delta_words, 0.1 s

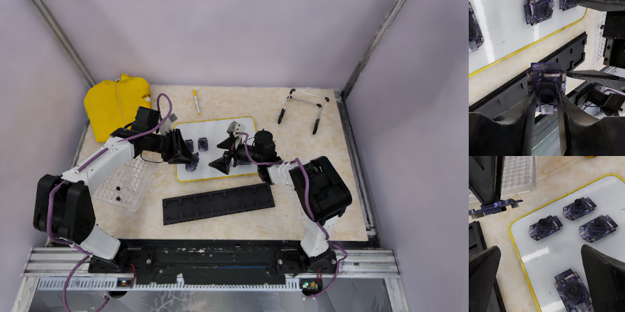R -51 812 430, -96 14 26, 28 21 94, 86. L -138 790 401, 68 69 23, 71 -71 4, 22. Camera 931, 2 89 46, 100 -2 0

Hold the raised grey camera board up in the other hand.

R left 18 up 23 near 22 tipaway 13 ccw 10 tipleft 9 open 1 L right 4 up 17 away 10 tipaway 4 cw 2 tipright 2 close 22
